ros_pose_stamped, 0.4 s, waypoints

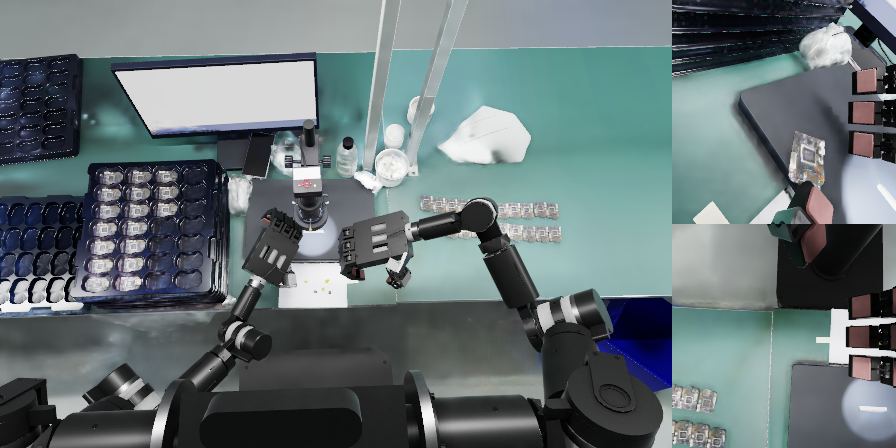R 373 -190 230, -79 30 -54, 61 45 -65, 74, tips -30 89 165, -12 167 191, -17 191 168, -15 210 139. L 506 87 43, 23 -68 -70, -96 -28 -4, 71, tips -23 -97 160, -14 -169 179, -19 -194 156, -18 -212 127. Camera 60 -48 1466, 34 -2 -94, -4 -100 1
right_pose: {position: {x: 0.3726, y: -0.1902, z: 0.2301}, orientation: {x: -0.508, y: -0.716, z: 0.123, w: 0.463}}
right_gripper: {position: 0.0743}
right_thumb: {thumb_x: -0.0297, thumb_y: 0.0887, thumb_z: 0.1646}
right_index: {index_x: -0.0116, index_y: 0.1668, index_z: 0.1911}
right_middle: {middle_x: -0.0169, middle_y: 0.1911, middle_z: 0.1677}
right_ring: {ring_x: -0.0149, ring_y: 0.2102, ring_z: 0.1391}
left_pose: {position: {x: 0.5063, y: 0.0866, z: 0.0435}, orientation: {x: 0.733, y: -0.558, z: 0.320, w: 0.219}}
left_gripper: {position: 0.0715}
left_thumb: {thumb_x: -0.0233, thumb_y: -0.0969, thumb_z: 0.1602}
left_index: {index_x: -0.0136, index_y: -0.1691, index_z: 0.1786}
left_middle: {middle_x: -0.0187, middle_y: -0.1941, middle_z: 0.1560}
left_ring: {ring_x: -0.0183, ring_y: -0.2122, ring_z: 0.1270}

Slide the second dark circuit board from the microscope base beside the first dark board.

right_pose: {position: {x: 0.3727, y: -0.1900, z: 0.2300}, orientation: {x: -0.509, y: -0.715, z: 0.122, w: 0.463}}
right_thumb: {thumb_x: -0.0299, thumb_y: 0.0886, thumb_z: 0.1646}
right_index: {index_x: -0.0110, index_y: 0.1672, index_z: 0.1915}
right_middle: {middle_x: -0.0171, middle_y: 0.1909, middle_z: 0.1675}
right_ring: {ring_x: -0.0144, ring_y: 0.2107, ring_z: 0.1395}
left_pose: {position: {x: 0.4823, y: 0.0923, z: 0.0560}, orientation: {x: 0.734, y: -0.558, z: 0.320, w: 0.219}}
left_gripper: {position: 0.0709}
left_index: {index_x: -0.0129, index_y: -0.1698, index_z: 0.1792}
left_middle: {middle_x: -0.0181, middle_y: -0.1948, middle_z: 0.1565}
left_ring: {ring_x: -0.0175, ring_y: -0.2130, ring_z: 0.1275}
